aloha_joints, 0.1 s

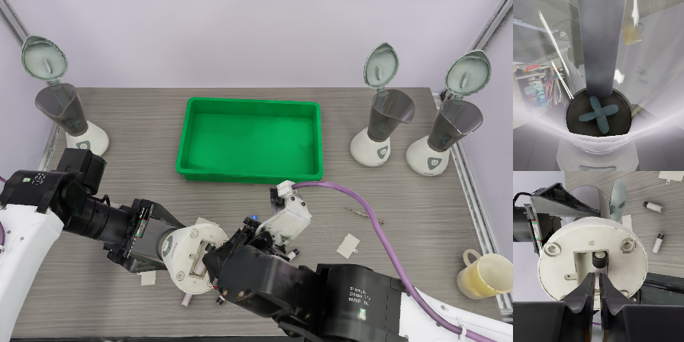R joints 75 83 91 -48 30 81, 160 67 311, 66 51 -56, -5 -71 -70, 6. L joints -5 79 74 -83 46 -70, 201 142 244, -5 -72 -69, 91 -32 27, 61. Camera -3 7 850, 50 -1 -86, -1 -100 1
[-0.084, 1.382, 1.293, -1.450, 0.797, -1.220, 0.69, 1.306, 1.446, 1.582, -0.841, 0.531, 1.411, 0.07]

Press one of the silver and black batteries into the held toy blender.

[-0.084, 1.382, 1.293, -1.450, 0.797, -1.220, 0.23, 1.305, 1.435, 1.581, -0.842, 0.527, 1.410, 0.06]
